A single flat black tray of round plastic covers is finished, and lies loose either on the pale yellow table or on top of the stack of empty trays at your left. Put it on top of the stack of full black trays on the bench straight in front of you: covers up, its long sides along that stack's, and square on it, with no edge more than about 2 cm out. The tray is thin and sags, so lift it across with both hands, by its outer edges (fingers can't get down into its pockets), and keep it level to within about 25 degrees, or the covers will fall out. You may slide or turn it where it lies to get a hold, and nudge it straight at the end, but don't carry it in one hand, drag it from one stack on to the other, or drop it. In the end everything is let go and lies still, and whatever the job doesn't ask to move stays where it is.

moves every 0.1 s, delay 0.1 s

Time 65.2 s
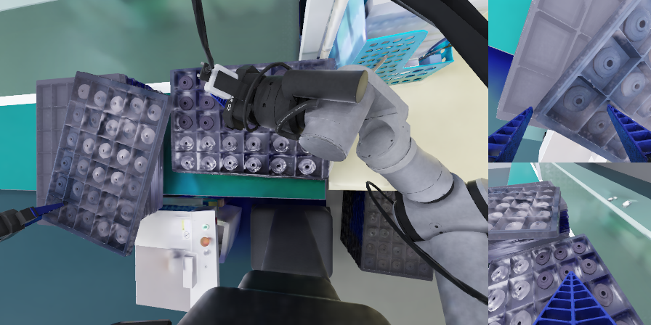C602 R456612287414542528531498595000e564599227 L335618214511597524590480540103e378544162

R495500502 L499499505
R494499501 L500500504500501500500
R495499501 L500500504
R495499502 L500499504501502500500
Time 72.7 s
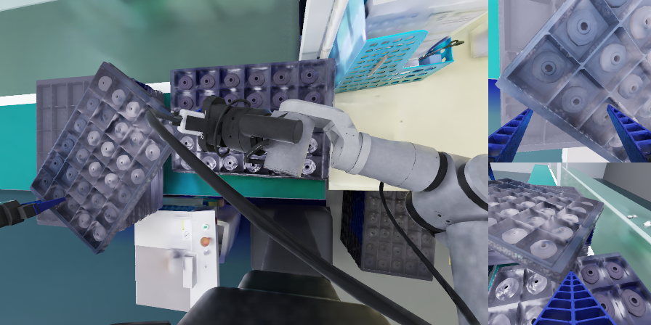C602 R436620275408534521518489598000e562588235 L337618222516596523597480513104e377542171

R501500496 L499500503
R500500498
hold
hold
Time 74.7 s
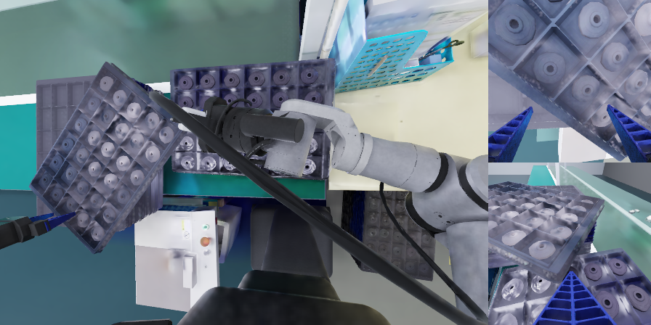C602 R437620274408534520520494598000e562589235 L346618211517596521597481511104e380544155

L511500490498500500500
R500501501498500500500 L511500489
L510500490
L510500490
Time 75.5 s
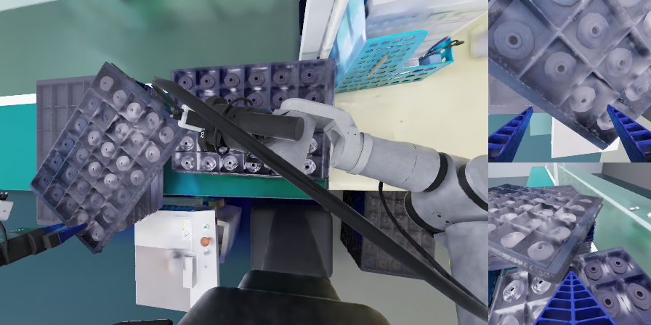C602 R436620274408534520520498598000e562589235 L356618204517597518597481512104e384544144

R501501502498501500500 L512499494499500500500
R501501502497501500500 L512499495
R502500495 L505500501499503501500
R502499489 L498500506499505501500
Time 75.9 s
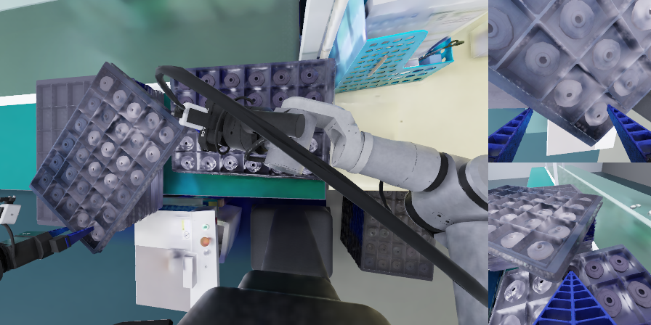C602 R437620274408535520522500598000e562589235 L360618203517597517598481511104e385543142

R501500489 L497500506499503500500
R503500489499499500500 L495500505499504500500
R504500486499498500500 L492500506499506500500
R505500484 L491500507500506500500
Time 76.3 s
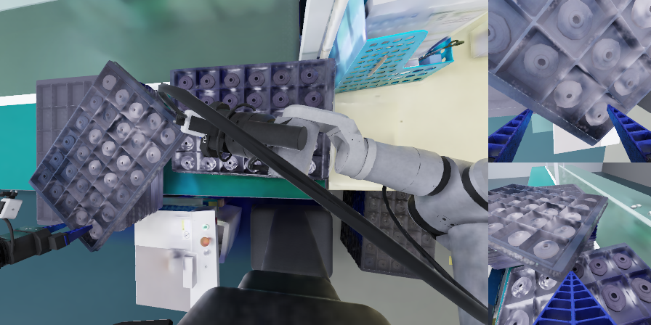C602 R438620271408535520521499598000e564590234 L358618205517597514598482504104e383543146

R505500484498498499500 L491500507500506500500
R503500487 L493500506500505500500
R503500487 L493500506499505500500
R503500484499499500500 L493500507499506500500
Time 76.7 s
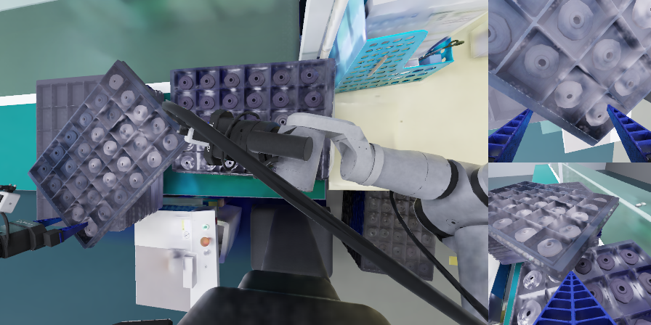C602 R440620266409536518519500598000e567591233 L355618207518598512598482496104e381542152

R503500483499498500500 L492500508500506500500
R503499484 L492500508500506499500
R503500486499498500500 L494499507499505500500
R502500485 L494499507499505500500
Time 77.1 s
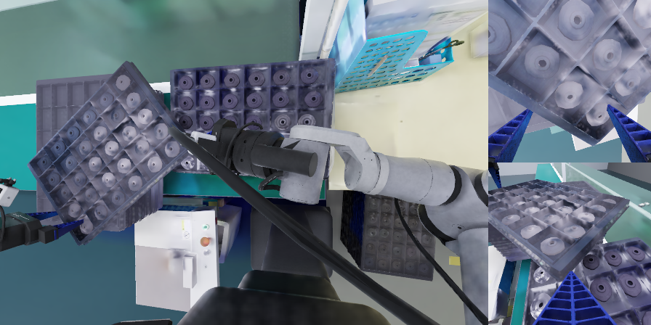C602 R442620260408537516517499598000e569593231 L351618210520598509597482487104e379542158

R501500484499498500500 L493500507500507500500
R501500482 L493500508500506500500
R502500483498498500500 L494500509499506500500
R501500486 L495500507499505500500
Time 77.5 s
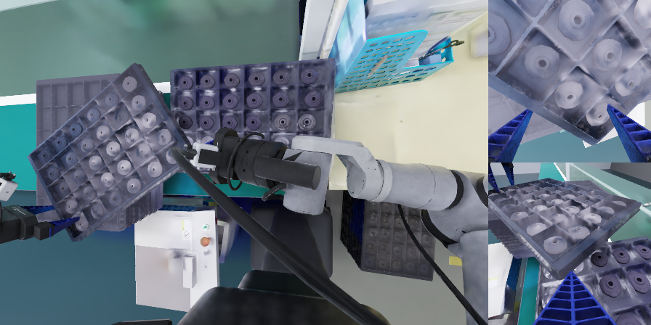C602 R443620255408537515515499599000e571594229 L348618213520598506596482477104e378541164

R500500487e500507495 L495500507500504500500
R500501484499499499500 L494500508500505500500
R500500484 L494500508499506500500
R502498496 L497500503
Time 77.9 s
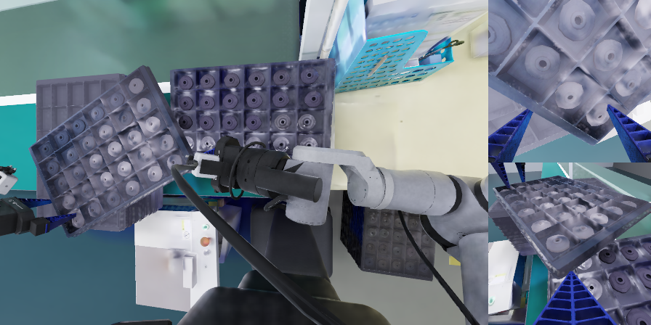C602 R444620250409538513514499599000e572596228 L346618216520598504594482470104e377539171

R504498506 L499500500e499504499
R506498513500499501500 L499500498
R505499510
R501500511 L498500498
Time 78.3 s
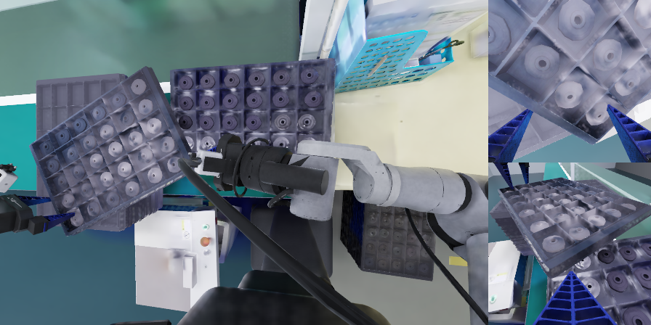C602 R446620252408537512513500599000e573594229 L346618217521598503593481468104e377540173

R497500512 L498501498
R496500514 L499501498
R495500514 L499500499
R495499514
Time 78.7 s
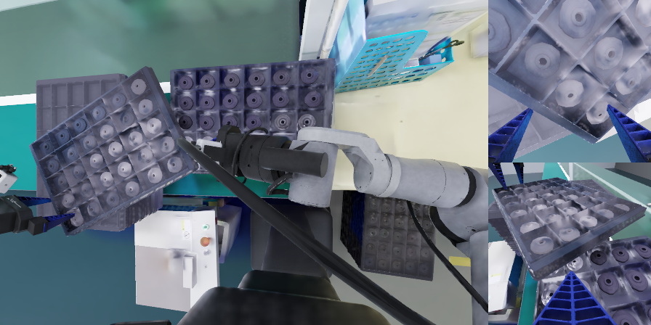C602 R445620257408537512513500599000e572592231 L345618216521598503593481468104e377540173

R497499510e495500502
R496500510499500501500e494501501 L499500499
R494501511 L499500498
R494500514 L499500498e499506497
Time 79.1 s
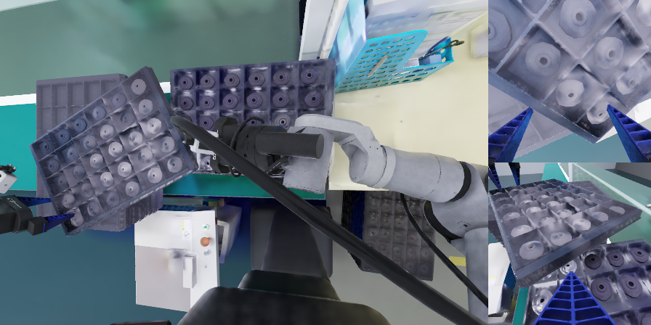C602 R443620261408537511512500599000e570590232 L345618216520598503593481468104e377540173

R493499513 Le499506498
R494500513 L500500501
R495500511
R495500510499500501500
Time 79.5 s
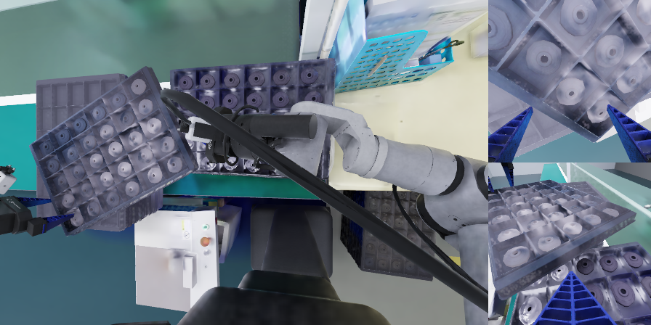C602 R440620267408537511512500599000e566589234 L345618216520598503593482468104e377542172

R495499509 L499500500
R495499509
R495498508 L500500500
R496499507
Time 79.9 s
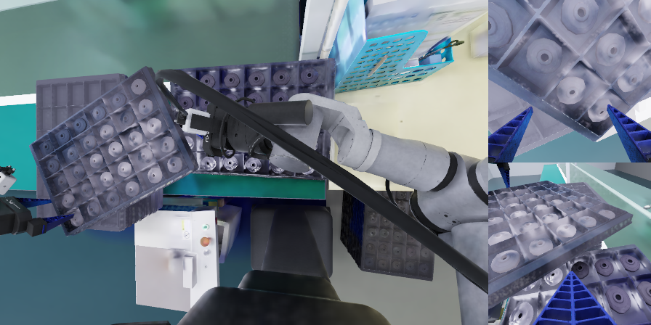C602 R438620270407536511512501599000e563588235 L344618216520598503593481468104e377541172

R497499506 L499500499
R497499505
R497499505500500501500
R497499505
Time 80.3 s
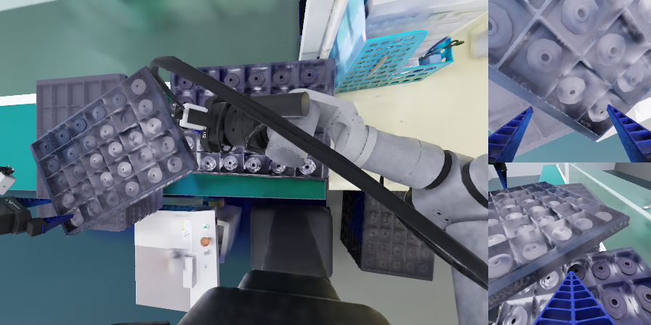C602 R437620272407536511512500599000e561588236 L344618216520598503593482468104e377541172

R498499504
R497499503
R496499503
R496499504 L499500499e499505498
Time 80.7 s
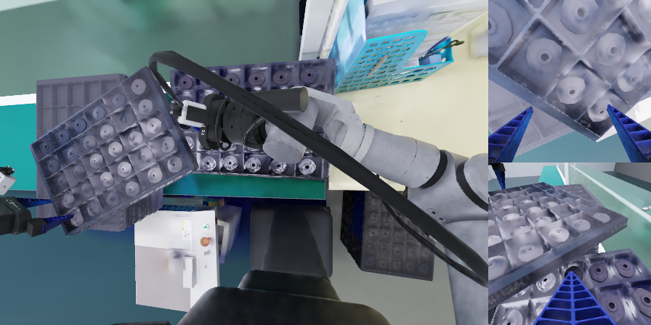C602 R436620274407535511512500599000e560588236 L344618215521598503593481468104e377542172

R497500504 Le499505498
R497500504
R497500503 L500500500
R497499504
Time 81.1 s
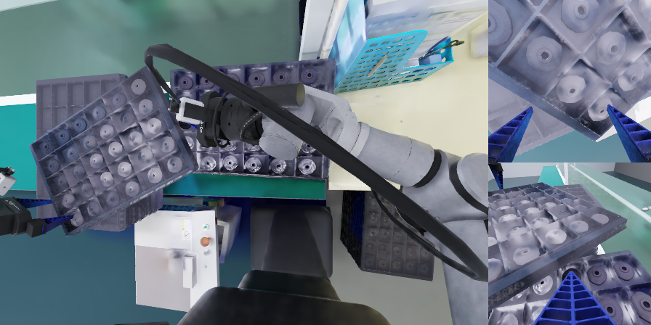C602 R435620275407535512512500599000e558588236 L344618215521598503593481468104e377543172

R497499504 L499500500
R498499502
hold
hold
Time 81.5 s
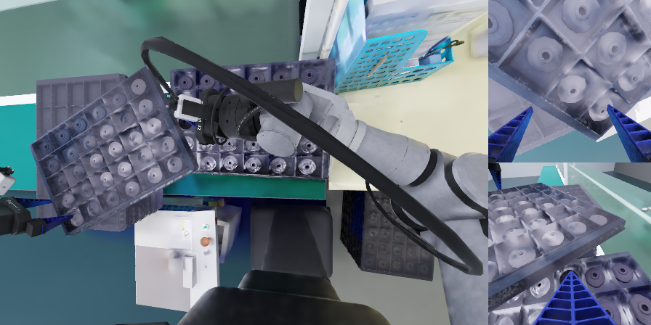C602 R434620276407535512512500599000e556588236 L344618215520598503593482468104e377543172

hold
hold
R496499500 L502501500500499500500
R493500501 L505501500
R492500499 L507500502
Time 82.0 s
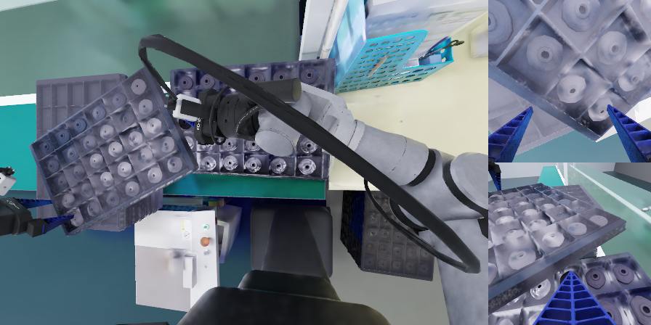C602 R432620276407535511512501599000e555588236 L345619215520598503593481469104e377543171

R492500497 L509500504
R492500497 L508500504
R493499497 L507499504
R495499496 L506499504
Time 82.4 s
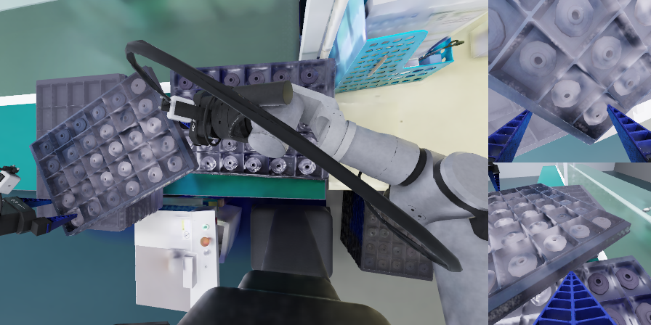C602 R430620276407536512513501599000e553587236 L347619216520598502594482470104e377544169

R496499495 L505499504
R497495495 L505495504
R497491495 L506491504
R499486494 L507487504
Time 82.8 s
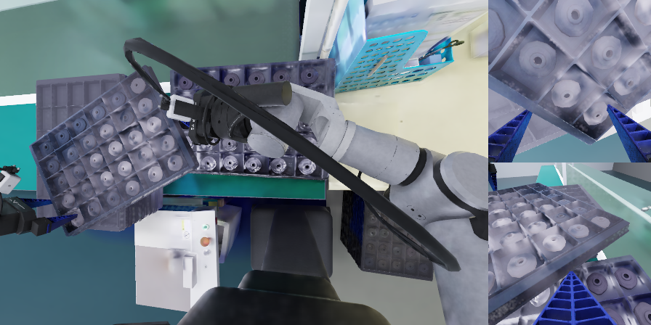C602 R430620277407536513514501599000e553587236 L347618215520598502594482470104e377543169

R500483494e507488506 L508485505
R499484494e506488506 L507487505
R499484494 L507488505
R500484494 L508486505
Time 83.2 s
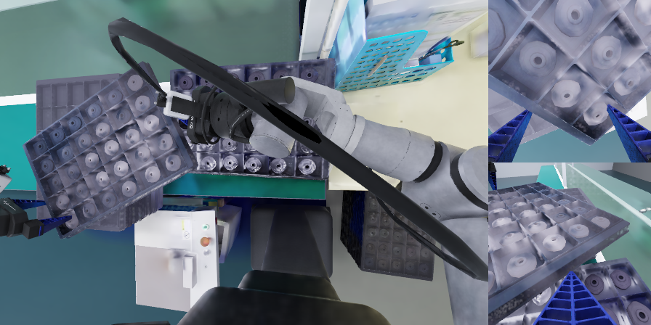C602 R432615277408536513514501599000e556583238 L349613216520598502594482470104e377543168

R500484494 L508486505
R498490494 L506492505
R496494494 L504497504e501493501
R496496494 L504498504e501493501
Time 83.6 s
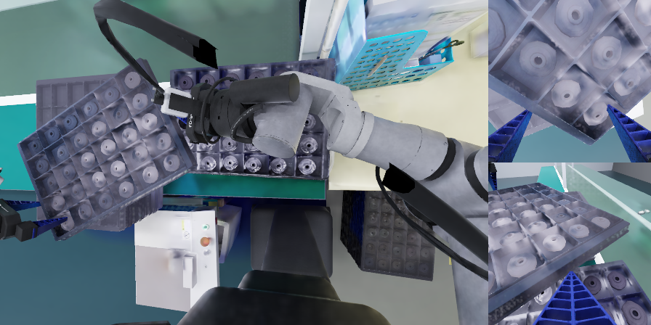C602 R433612277408536513514501599000e558581239 L350610216520598502594482470104e377542168

R496496494 L504498504
R496496494 L504498505
R496496495 L504498505
R496497495 L504499504
R496497494 L504499504
R496497494 L504499504
R496497494 L504498504
R496497494 L504498504
R496497494 L504499504
R496497495 L504499504
R499492494 L506493505
R503487494 L509488506
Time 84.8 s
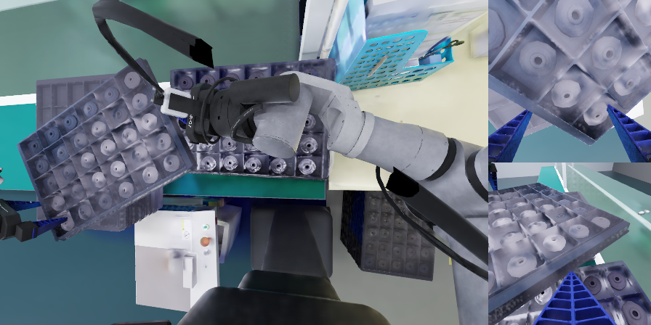C602 R434611277408536513514501599000e558581239 L350609216520598502594482470104e377541167

R504484494499499501500 L510486507501502500500
R503486494 L509488505
R504487494 L510490506501503499500
R506488493 L512490506501503499500e502491501
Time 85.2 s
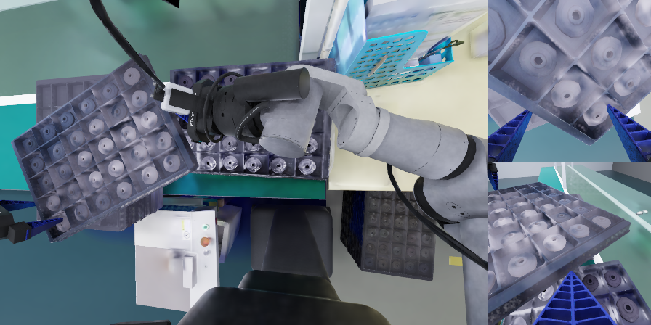C602 R437606276408536512514501599000e562578240 L353604217519598502593482469104e378540167

R508488494 L513490507e502489500
R508488494499500501500 L513490507
R508489494 L513490508501503499500
R508489494 L513491508501504499500
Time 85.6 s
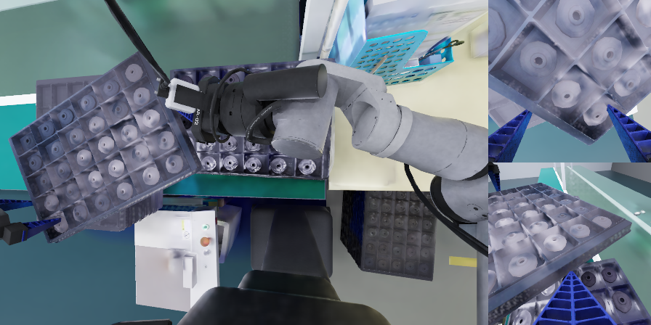C602 R442603276408536513515502599000e566577240 L356601218519598501593482467104e378538167

R505492494499499500500 L511493507
R506494494 L512495508
R509494494 L514495509501503499500e502491502
R510494494499500501500 L515495509501504499500e503490502
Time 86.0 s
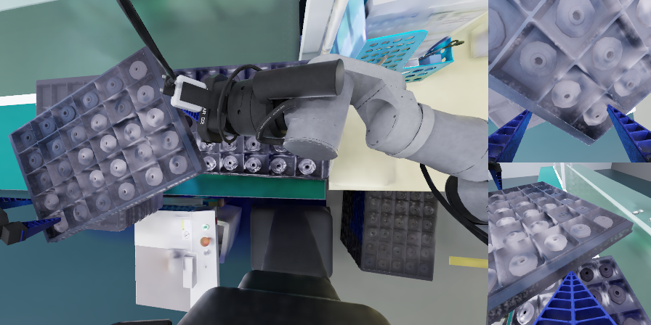C602 R445601276408537513515502599000e570575240 L359599220519598501592482466104e378537167

R510495493 L515496508501504499500
R511495493499499500500 L516497509501503498500
R511495494 L516496509501503498500
R511494494 L516496509501504499500
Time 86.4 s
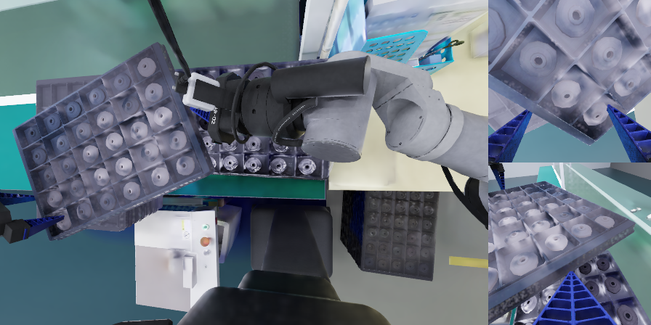C602 R451599275408538513516503599000e575574239 L363598222519598501591482463104e379535167

R509495494499500500500 L515496509501504499500
R509496495e508504496 L515497509502503499500
R510496494e509505495 L516498509502503498500e502492501
R511497494 L517498510502504498500e502491502
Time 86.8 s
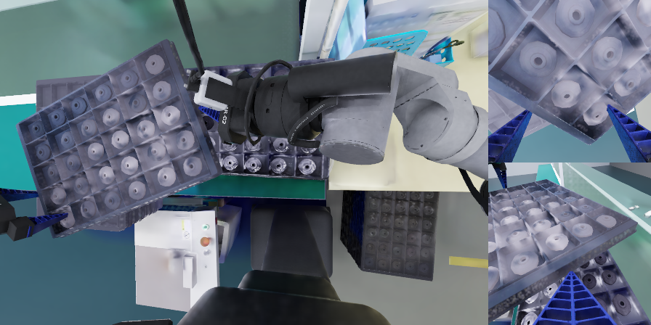C602 R457598275409539514516503599000e579574237 L367597224519598501590483461104e379535168

R511497494498499501500 L517499509501504499500
R512497494 L517499509501504498500
R511496494499500500500 L517499509501504498500
R511497494 L517499510501503498500
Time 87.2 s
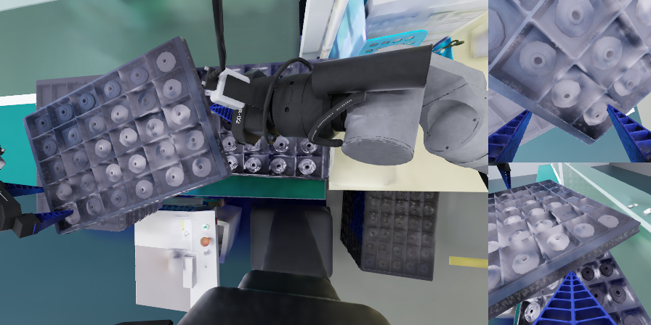C602 R463597275409539514517505598000e584574235 L371597226519598501589483457104e379533168

R510497495 L516499509502503498500
R510499495 L517500509502503499500
R511499495499500500500 L517500509501503499500
R511499494 L517500510501504498500
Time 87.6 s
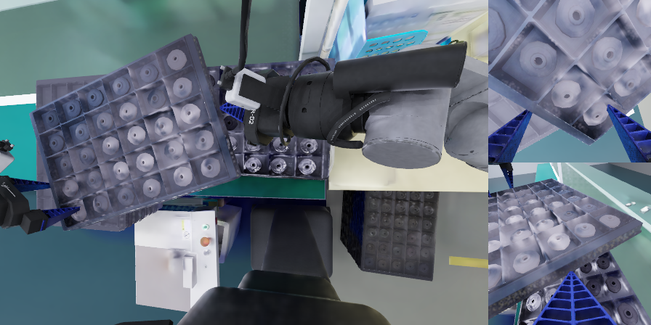C602 R469597274409540514518505598000e589573233 L376597229519598501588483455104e379533169

R511499495 L518500510502504498500
R512499495499500500500 L518500510502504498500
R512499494 L519500510501504498500
R511499494 L518501509501504498500
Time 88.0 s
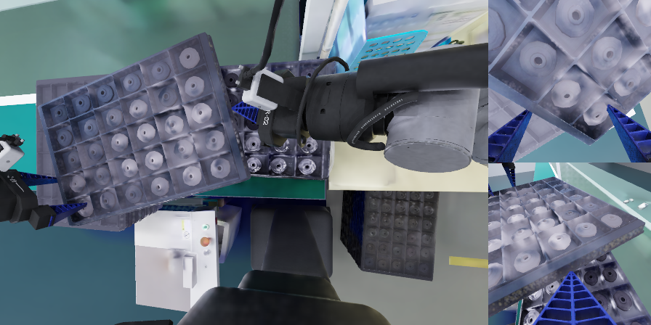C602 R475597274410541515519505598000e594572230 L381598232520598501586483451104e379532171

R510500495499500500500 L517500508502503498500e502494504
R510499495 L518501509501503498500e502494504
R510500494e507505492 L518502508501504499500
R511501495498500501500e507506491 L519502509501504498500
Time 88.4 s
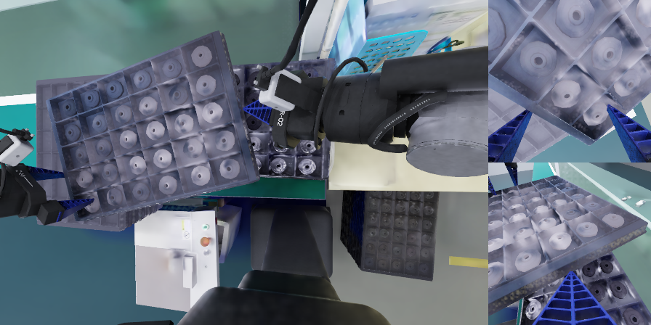C602 R480598273410542515519505598000e597572228 L384598234520598501584484449104e380531172

R511500494 L519502509501504498500
R512500495499500500500 L519502510501503498500
R511500495 L519502509501503498500
R511500495 L519502509501504498500
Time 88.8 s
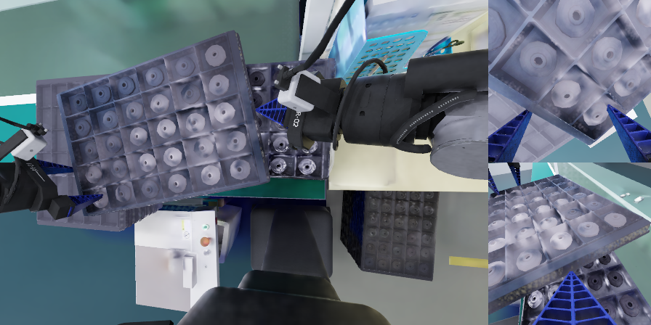C602 R486598273411542516520507598000e601572224 L389600237520598501582484446104e380531175

R510500495499500500500 L518501508501504498500
R510501495 L518502508502504498500
R511502495499500501500 L519503509502503498500
R511503495498501501500 L520503509501503498500
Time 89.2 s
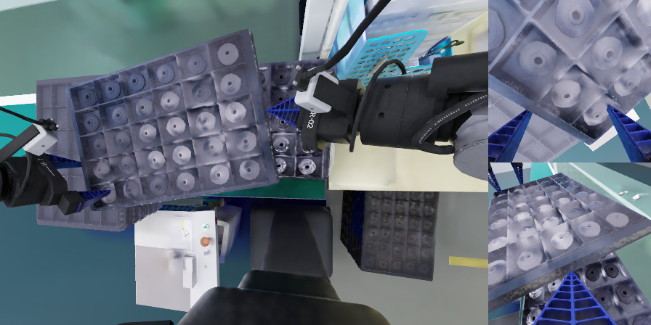C602 R491599272411543516521507597000e604572221 L393601240520598502581485443104e380531177

R511502495 L519503509501504498500
R511501495 L519503509501504498500
R511502495499500500500 L520504509501504499500
R511502495 L520504509501504499500
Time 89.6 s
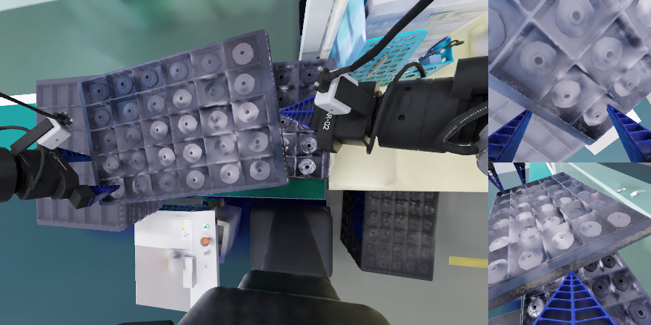C602 R497601272412544517523508597000e608572217 L398602243520598502579485440104e380531180

R509501495499500500500 L518503508501504498500
R508502495 L518504508501503498500
R509504495498500501500e504505492 L518505508501503498500
R510505495e504506491 L519506508500504498500
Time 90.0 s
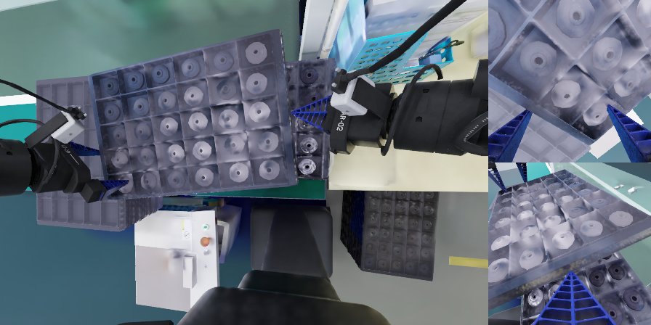C602 R502602271412545518524509597000e610571214 L403604246520598502577486438104e380531183

R509504496 L519506507500504498500
R509503497498501501500 L520506507501503498500
R510504496 L520507507501503498500
R510504496 L520507507500504498500
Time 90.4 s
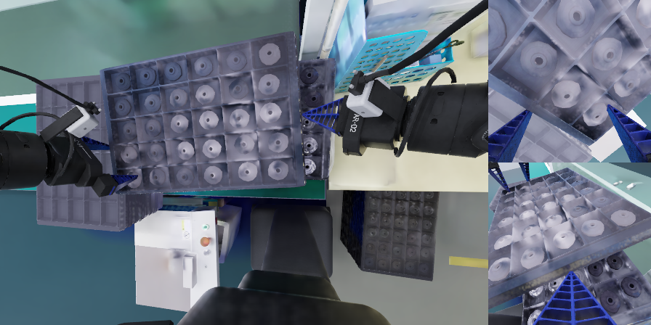C602 R508605271412545518525510596000e612572210 L407606249520598502575487435104e381531187

R508503496499500500500 L519506506500504498500
R508504497498501500500 L518507506501503498500
R508506496 L518508506500503498500
R508507496 L519509505500503498500
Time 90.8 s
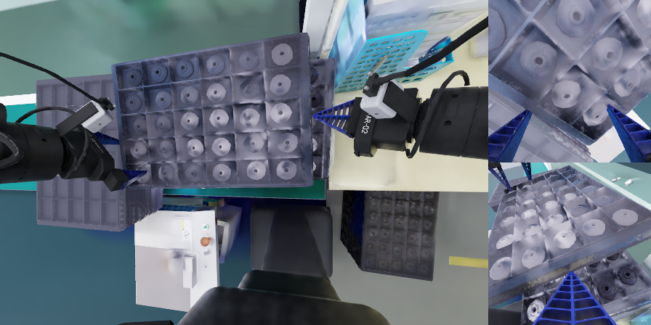C602 R512607270413546518526511596000e614572207 L411609251520598502573487432104e382531191

R508507497 L519509506500503498500
R508507497498501501500 L519509505500503498500
R508507498 L519509506500503498500
R507506498 L518509506500503498500
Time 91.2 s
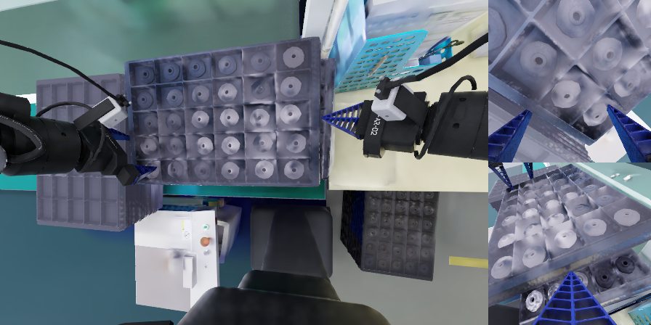C602 R518611270413546519527512595000e615573204 L416613254519598502570487430104e383532195

R505504497 L516507504500502498500
R503505497498500501500e498510495 L514507503
R502507497e497512496 L513509502500502498500
R501507498 L513510501500503498500
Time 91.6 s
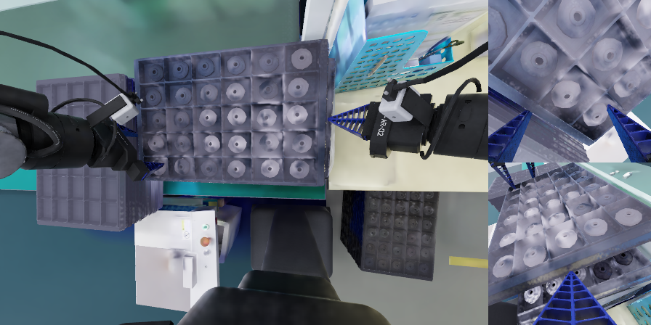C602 R520614270414547518527513595000e616574202 L418615256519598502570488429104e383532198

R501506498 L513509501500502498500
R501506498 L512508501
R500505498499500501500 L512507501
R500504498 L511507501500502498500
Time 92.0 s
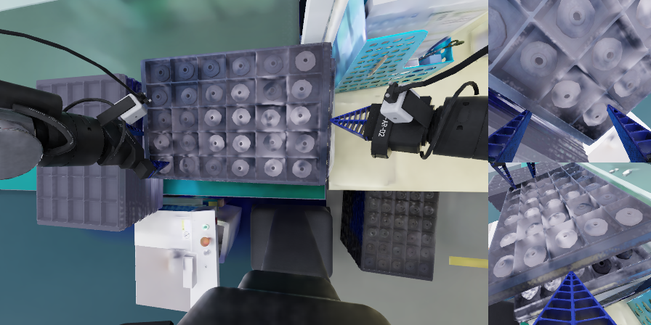C602 R522617270414547519528514595000e615577201 L420618257519598502569488429104e384533200

R500504498e497512496 L511506501500502498500
R499504497e496513496 L511506500
R499501498 L510505500
R498502498 L510505500
